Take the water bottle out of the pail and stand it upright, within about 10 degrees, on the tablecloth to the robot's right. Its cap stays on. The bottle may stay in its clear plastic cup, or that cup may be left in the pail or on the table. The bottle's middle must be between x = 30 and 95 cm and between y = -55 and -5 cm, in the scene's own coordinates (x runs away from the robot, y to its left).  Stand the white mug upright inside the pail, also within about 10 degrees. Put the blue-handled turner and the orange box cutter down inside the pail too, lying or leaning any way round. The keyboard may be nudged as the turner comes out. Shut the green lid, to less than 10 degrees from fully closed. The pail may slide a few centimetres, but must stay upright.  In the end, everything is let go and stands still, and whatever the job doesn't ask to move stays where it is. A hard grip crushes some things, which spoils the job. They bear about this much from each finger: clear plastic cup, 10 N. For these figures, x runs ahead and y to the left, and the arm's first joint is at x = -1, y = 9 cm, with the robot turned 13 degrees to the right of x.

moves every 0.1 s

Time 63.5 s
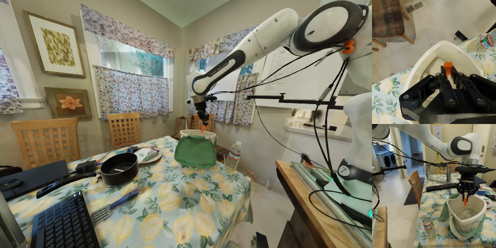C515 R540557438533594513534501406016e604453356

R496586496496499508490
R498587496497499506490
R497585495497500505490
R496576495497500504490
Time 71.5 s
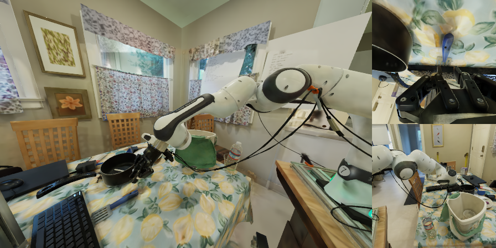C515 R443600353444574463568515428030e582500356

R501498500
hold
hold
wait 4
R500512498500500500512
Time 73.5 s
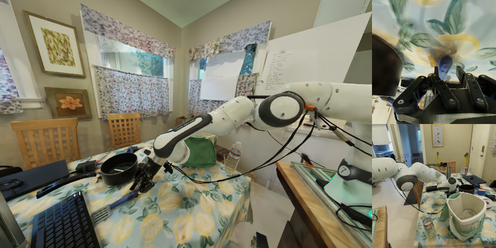C515 R443618352445575462569514429042e581519352

R493509498
R493508498
R494509498
R495509498
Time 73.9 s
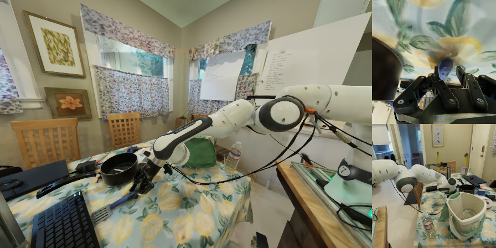C515 R443620351445574462569515429042e581522351

R495507499
R495505499
R495503499
R496502498
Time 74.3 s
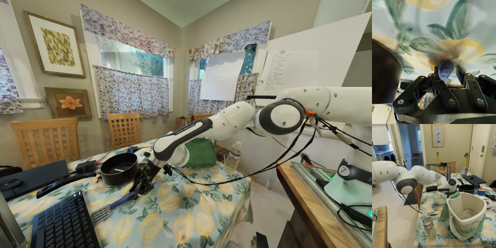C515 R442621352445574462569515429042e582524350

R496502498
R496502498
R497503498
R498503499
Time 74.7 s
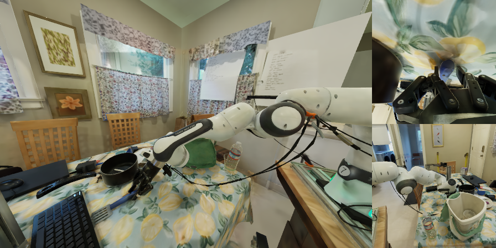C515 R441621351444574463568516429042e582525349

R499502500
R501502501
R502502501
R502503501
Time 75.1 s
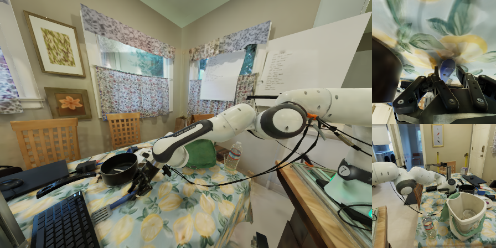C515 R441621351444574463568516428042e582526348

R502502501
R502502501
R502502501
R502502501
R502502501
R502502501500499500460
R502502501500499500460
R502502501500499500461
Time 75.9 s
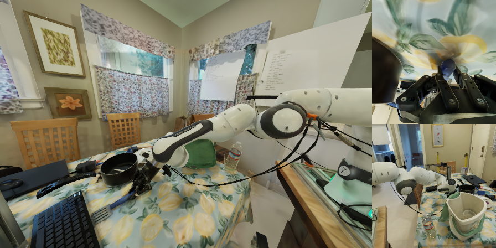C515 R441621351444574463568516428028e582526348

R502502501500500500471
R502502501500500500473
R502502501500500500473
R502502501500500500473
R502502501
R502497501
R502493501
R502483501
R502473502
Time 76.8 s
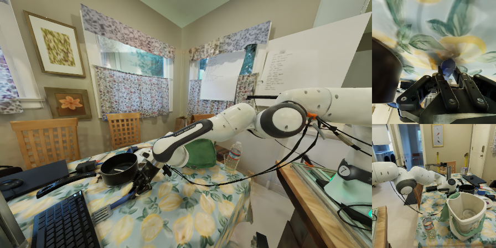C515 R441621351444574463568516428027e582525349

R503463503
R503453504
R504442505
R505433505
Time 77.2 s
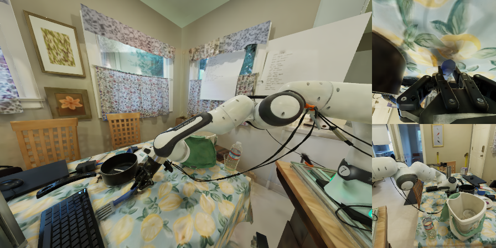C515 R443616354445576464568515429027e581515353

R507423505
R509417505
R516411507500498501490e515410514
R522408509501497500490e520407511
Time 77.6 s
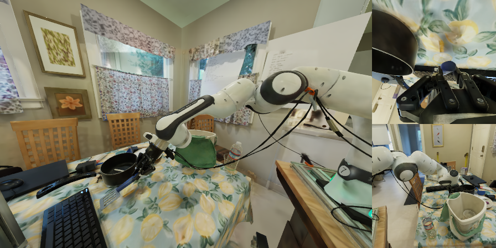C515 R444598359444575465568517429027e583499358

R532409512502495498490
R541411516503493496490
R547413520504492494490
R549414521505492494490
